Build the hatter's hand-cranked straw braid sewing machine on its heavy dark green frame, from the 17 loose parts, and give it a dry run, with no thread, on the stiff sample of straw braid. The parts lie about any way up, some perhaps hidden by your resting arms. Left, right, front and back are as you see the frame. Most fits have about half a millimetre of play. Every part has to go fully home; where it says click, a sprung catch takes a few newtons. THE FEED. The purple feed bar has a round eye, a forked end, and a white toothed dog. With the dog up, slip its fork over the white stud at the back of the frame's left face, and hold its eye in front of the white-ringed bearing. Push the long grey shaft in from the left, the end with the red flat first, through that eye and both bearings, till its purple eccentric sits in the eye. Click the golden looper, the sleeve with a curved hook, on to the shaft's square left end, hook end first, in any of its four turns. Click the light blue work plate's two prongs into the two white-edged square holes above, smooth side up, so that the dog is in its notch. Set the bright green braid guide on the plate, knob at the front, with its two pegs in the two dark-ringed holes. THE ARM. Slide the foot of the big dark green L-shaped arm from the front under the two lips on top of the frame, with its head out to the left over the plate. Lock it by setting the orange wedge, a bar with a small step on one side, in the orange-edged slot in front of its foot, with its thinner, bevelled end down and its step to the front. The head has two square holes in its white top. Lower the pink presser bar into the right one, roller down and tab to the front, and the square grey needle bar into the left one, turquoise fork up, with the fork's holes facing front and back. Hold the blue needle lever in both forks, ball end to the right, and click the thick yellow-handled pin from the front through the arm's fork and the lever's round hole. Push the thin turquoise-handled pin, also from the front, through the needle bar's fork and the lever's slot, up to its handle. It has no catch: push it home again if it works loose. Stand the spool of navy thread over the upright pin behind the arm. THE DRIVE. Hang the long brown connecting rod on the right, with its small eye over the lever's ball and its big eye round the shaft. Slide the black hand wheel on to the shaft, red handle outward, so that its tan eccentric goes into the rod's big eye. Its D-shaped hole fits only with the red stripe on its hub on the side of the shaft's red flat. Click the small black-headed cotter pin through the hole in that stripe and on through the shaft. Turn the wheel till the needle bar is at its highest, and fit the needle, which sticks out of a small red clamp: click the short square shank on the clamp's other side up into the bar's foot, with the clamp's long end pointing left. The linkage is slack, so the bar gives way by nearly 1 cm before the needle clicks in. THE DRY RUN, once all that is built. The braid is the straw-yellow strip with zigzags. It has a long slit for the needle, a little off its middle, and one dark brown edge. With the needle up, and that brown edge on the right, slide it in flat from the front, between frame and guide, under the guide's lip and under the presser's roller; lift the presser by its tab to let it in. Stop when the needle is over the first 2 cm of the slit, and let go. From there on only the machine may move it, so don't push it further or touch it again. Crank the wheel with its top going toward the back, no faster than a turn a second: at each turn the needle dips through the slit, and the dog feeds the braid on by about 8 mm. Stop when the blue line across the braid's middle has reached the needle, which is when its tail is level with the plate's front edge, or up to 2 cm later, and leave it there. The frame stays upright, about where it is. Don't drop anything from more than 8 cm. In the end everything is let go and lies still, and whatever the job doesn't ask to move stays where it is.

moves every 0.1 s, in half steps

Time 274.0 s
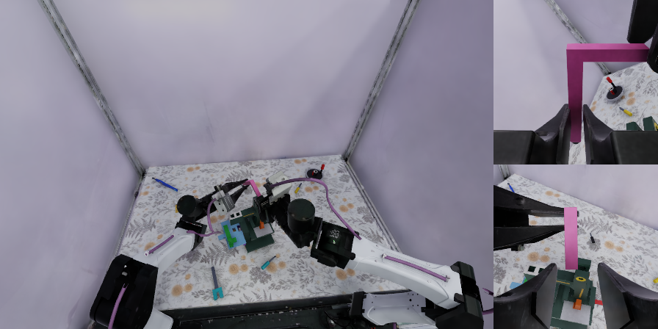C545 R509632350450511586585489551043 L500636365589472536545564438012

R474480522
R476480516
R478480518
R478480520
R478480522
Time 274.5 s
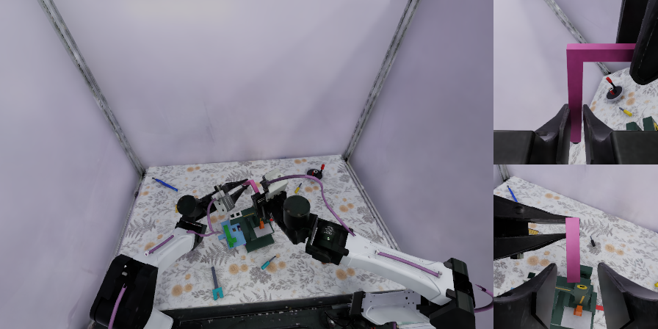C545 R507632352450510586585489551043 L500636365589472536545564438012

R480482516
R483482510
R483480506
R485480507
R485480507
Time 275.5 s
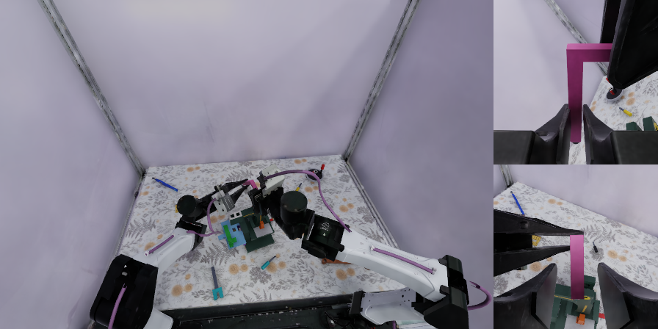C545 R505630354449509585585490552043 L500636365589472536545564438012

hold
hold
R500502500500500500460
R500502500500500500460
R500502500500500500470
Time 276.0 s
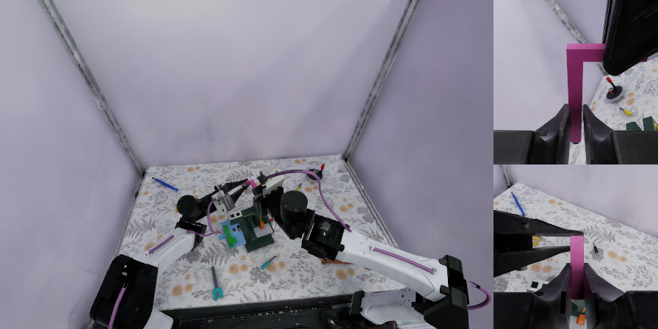C545 R505630354449509585585490552012 L500636365589472536545564438012

R500502500500500500489
R500502500500500500489
R500502500500500500489
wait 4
L500500500500500502540
L500500500500500502540
L500500500500500502536
hold
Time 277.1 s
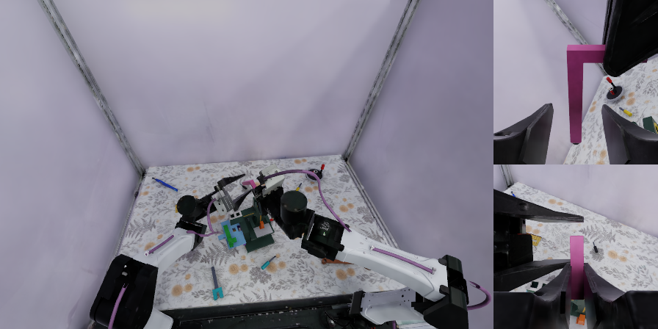C545 R504630354449509585585490552012 L500636365589472536545564438050

L490504495
L479508492
L456516482498500500500
L439516468
L405524441478502496500
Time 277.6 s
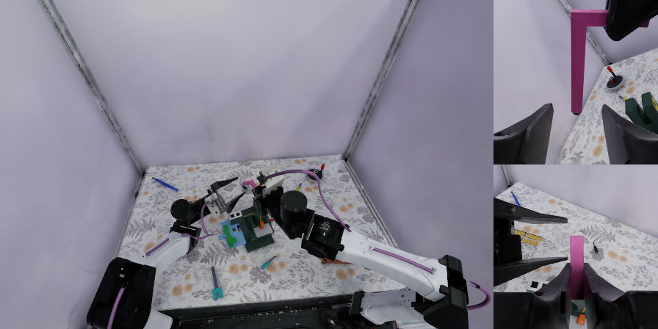C545 R504630354449509585585490552012 L492641365587474541548561437051

L381530420460502494500
R490496503492500499490 L374546394433502488500
R477492508486500497490 L383562380413502482500
R459488512471502493490 L419586384402504475500
R444484515459504490490 L444602394398506470500
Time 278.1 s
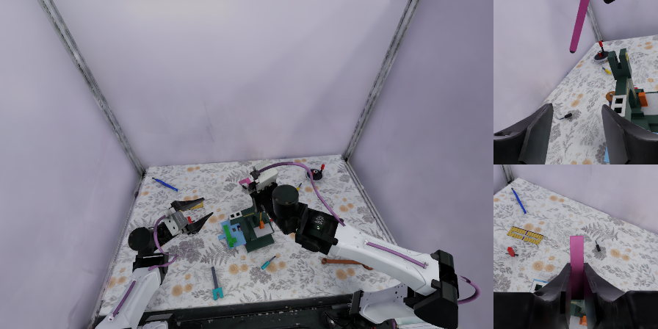C545 R500628356449514585585491552012 L466646347581482556559536427051

R449494505449508487490 L473596421412508472500
R460516494441510482490 L487584443426508475500
R484546478436512476490 L501558464448510481500
R501562468434516472490 L506540478463510486500
R522576456435520470490 L507526487477508492500
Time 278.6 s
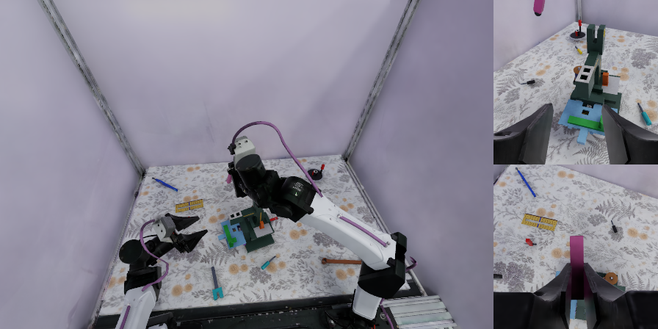C545 R489625360456540580588501548012 L462656338579491560561506421051

R539582449437522468490 L507520491482508494500
R554584443443522468490 L507518493486506497500
R564582442449522469490 L507516493488506497500
R557570445460518472490 L505514494490506497500
R549554454472514477490 L504510496494504499500
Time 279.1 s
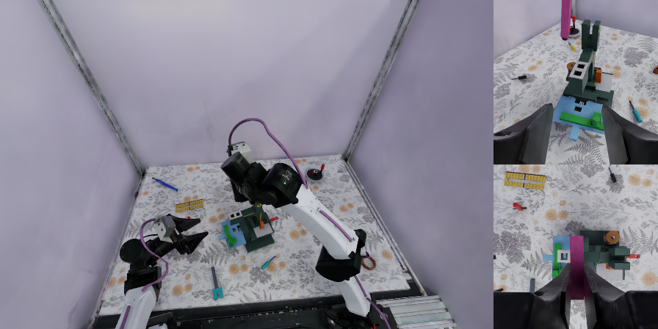C545 R493635355470564571593503537012 L463657337581493559559500419051

R536540463482510482490 L502506498
R525530470487506487490
R516516475493504493490
R512512479495502493490
R512506479496502496490 L500496502
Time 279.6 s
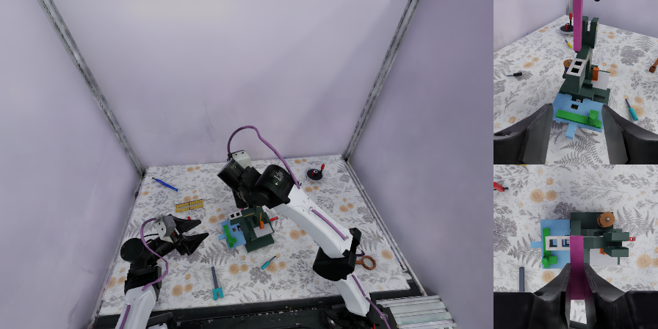C545 R495643354477571566594498535012 L463658337581494558558498419051

R512478479
R512476481
R514474479
R516474481
R515478487
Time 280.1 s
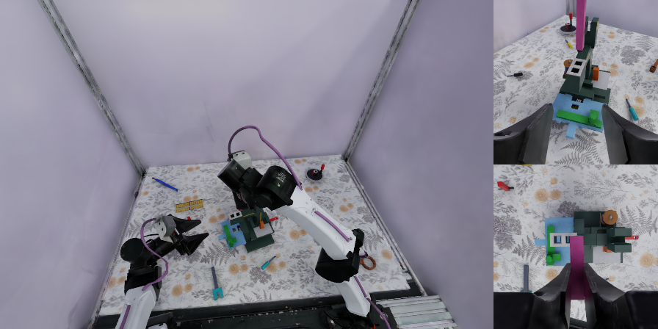C545 R495640351475570567594500535012 L463658337581494558558498419051

R515490495
R508504501
R506510503499502494490
R504508504
R502506504
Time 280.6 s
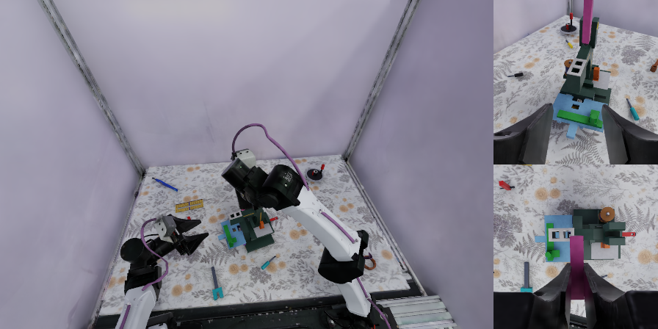C545 R497637350474570567594501535012 L463658337581494558558499419051

R497512508
R493524509499500494490
R491526507497500494490
R493518505
R493498505
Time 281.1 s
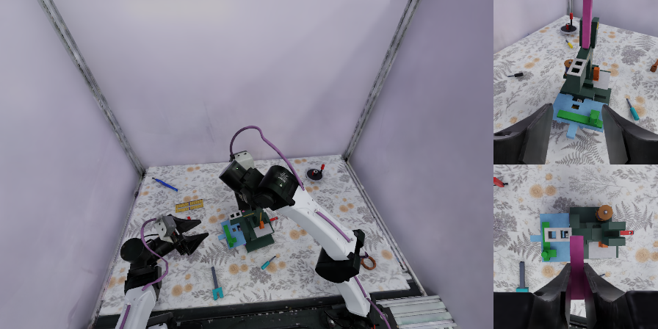C545 R496641351478572566594498534012 L463658337581494558558499419051

R496490502
R498486500504500504490
R496488500
R498490502
R500492502
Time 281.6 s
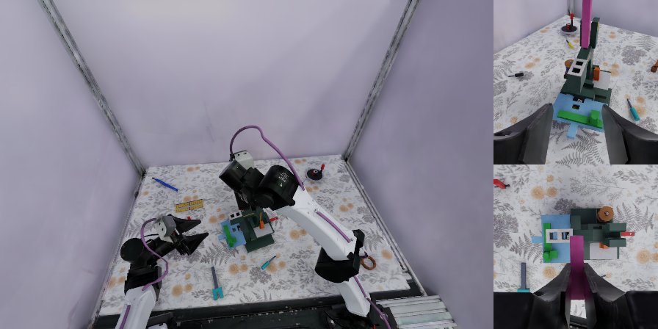C545 R496640351477571567594499534012 L463658337581494558558499419051

R500494502
R500496500
R502498500
hold
hold
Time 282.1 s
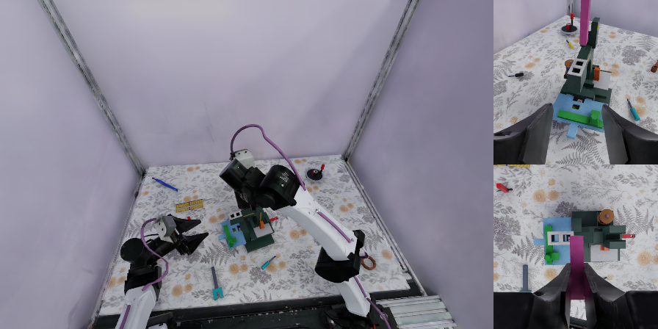C545 R496639351476570568594500534012 L463658337581494558558499419051

R502504498
R502504498
hold
hold
hold
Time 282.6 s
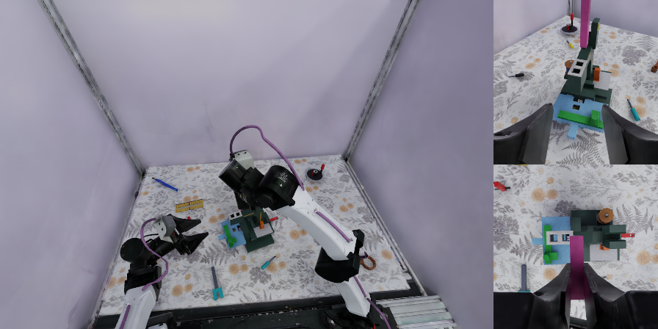C545 R496640351477570567594499534012 L463658337581493558558499419051

R502496498
R502496498
R502496498
R494504497
R488510497
R488510497
R484502494502498502490
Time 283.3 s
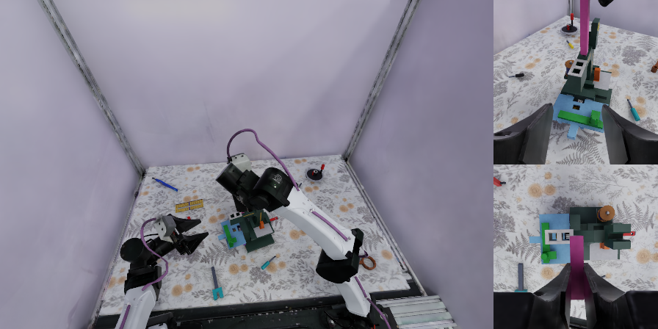C545 R495644351479572566594496534012 L463658337581493558558499419051

R484496494
R484494494
R484498496
R488502499
R492502499500500502490
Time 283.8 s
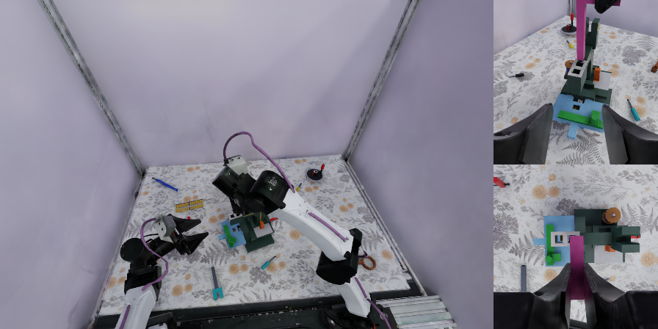C545 R492645351478571567594497535012 L463658337581493558558499419051

R494502495
R497502494
R497504494
R497502494
R499502494
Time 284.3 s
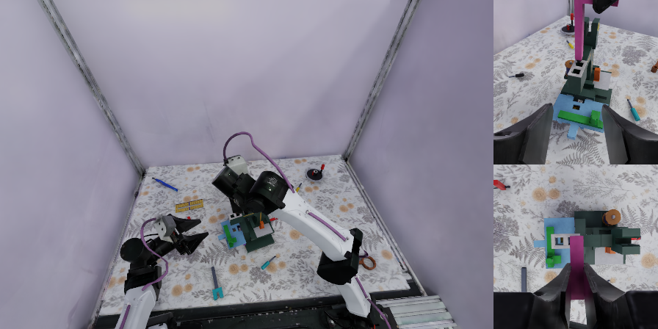C545 R492645352478570567594497534012 L463658337581493558558499419051

R499502492
R499502492
R499502492
R499502492
R499502494
R501502494
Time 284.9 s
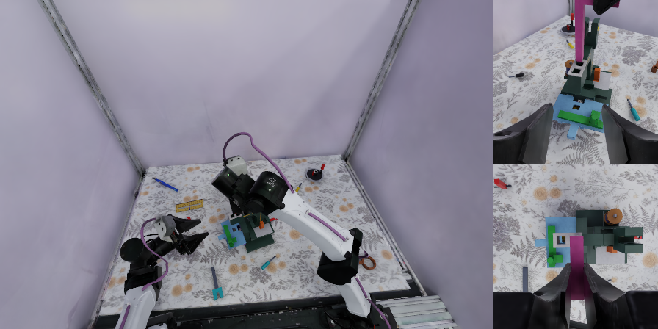C545 R492645351477571567594497534012 L463658337581493558558499419051

R500502496
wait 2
R502496500
R502496500
R502496500
R502496500
R502496500
hold
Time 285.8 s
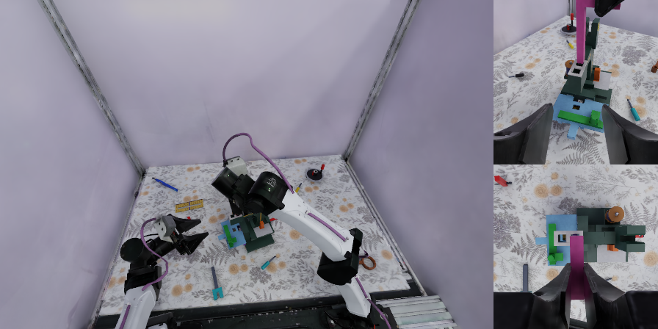C545 R492646350477572566594498535012 L463658337581493558558499419051

hold
hold
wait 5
R496498502502500502490
R496496502504500504490
R496496504
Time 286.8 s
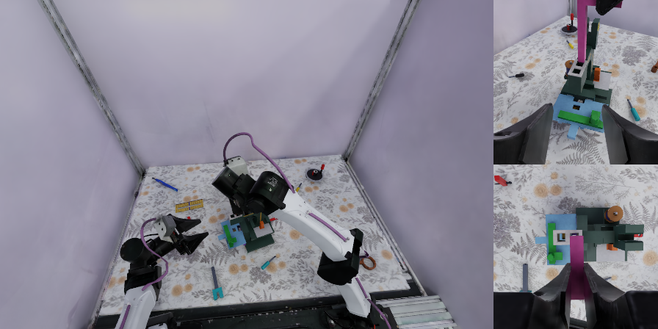C545 R492645350477571566594498535012 L463658337581493558558499419051

R496496502
R496494502
R498496502
hold
hold
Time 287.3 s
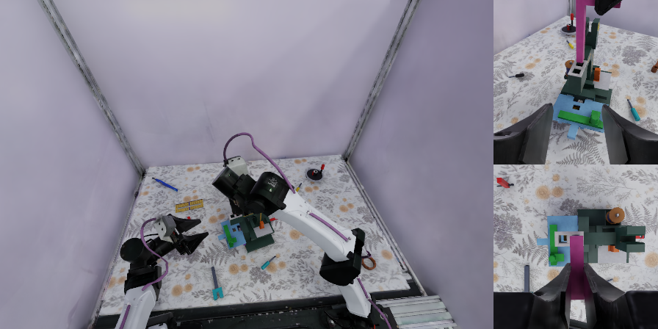C545 R492645350476571567594499535012 L463658337581493558558499419051

hold
hold
hold
hold
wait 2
R502506500
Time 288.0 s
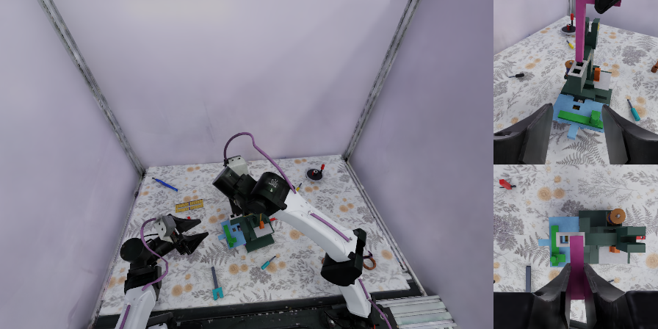C545 R491645350475570567594499535012 L463658337581493558558499419051

R502510500
R502512500
R500508502
hold
hold
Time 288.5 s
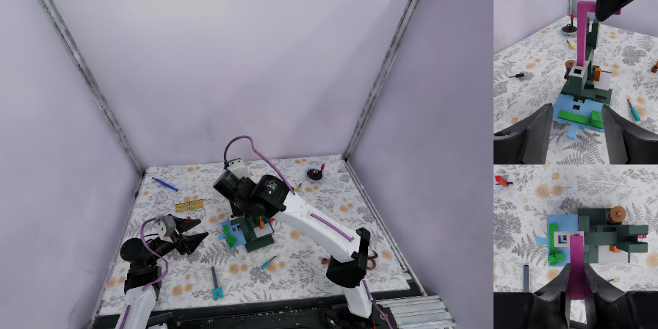C545 R492647350476571567594499535012 L463658337581493558558499419051

R500496502
R500496502
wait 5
R502502502
R500508500
R500514500
R500518500
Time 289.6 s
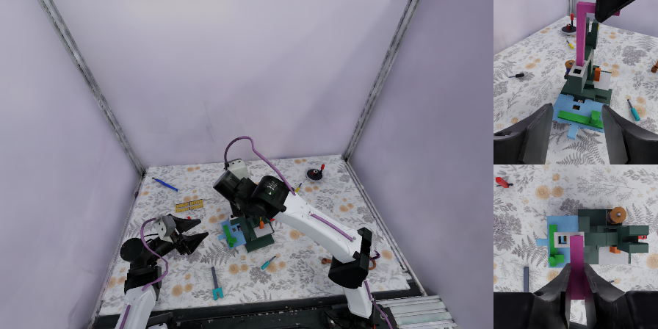C545 R492648350476570567594499535012 L463658337581493558558499419051

R500520502
R500520502
R502522504
R502520504
R502514504
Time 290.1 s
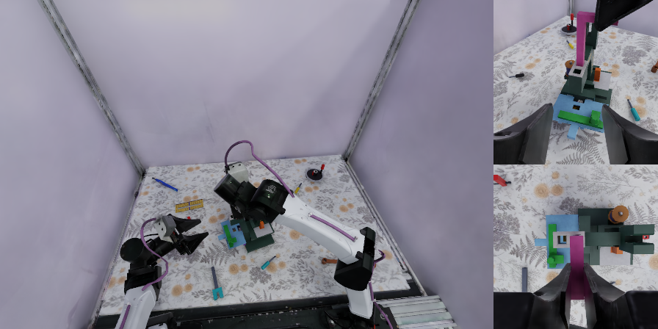C545 R492651350476570567594499535012 L463658337581493558558499419051

R504510504
R504506504
R504506504
R504506504
R502506502
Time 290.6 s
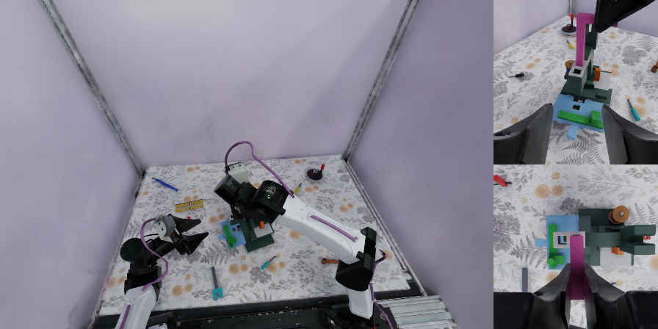C545 R492651350476570567594499535012 L463658337581493558558499419051

R502506502
hold
hold
hold
hold
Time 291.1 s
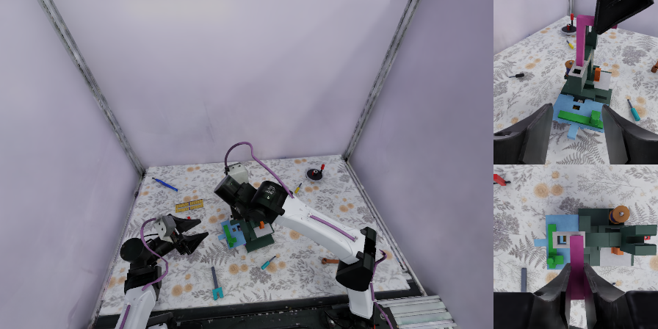C545 R492652350476570567594499535012 L463658337581493558558499419051

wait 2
R500506500498500502509
R500512500
R500514500
R500516500
R498518500
